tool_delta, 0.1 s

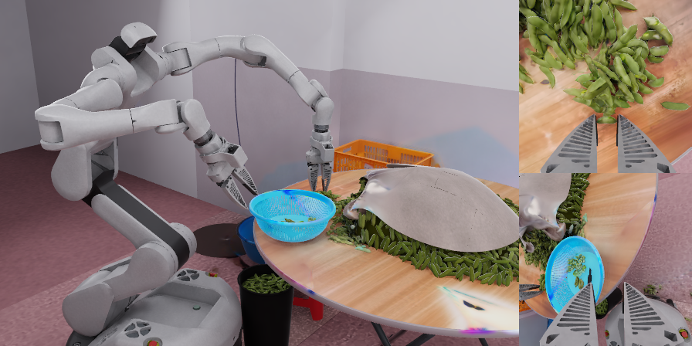R -33 642 1538, 49 84 25, -49 50 -72, 50. L 231 809 2022, 0 100 0, -97 0 -25, 34. Camera 825, 0 34 94, 100 0 0

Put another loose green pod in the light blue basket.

R500500500500500500501 L485502488499501495497
